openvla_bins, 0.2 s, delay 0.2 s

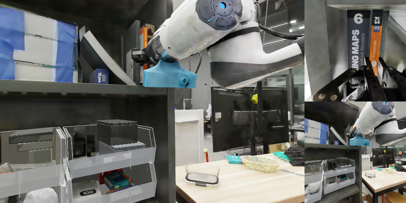R -23 -128 578, -36 4 93, -93 -1 -36, 16. Camera 449, -1 -100 2

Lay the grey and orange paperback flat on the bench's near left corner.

137 126 112 128 127 128 0
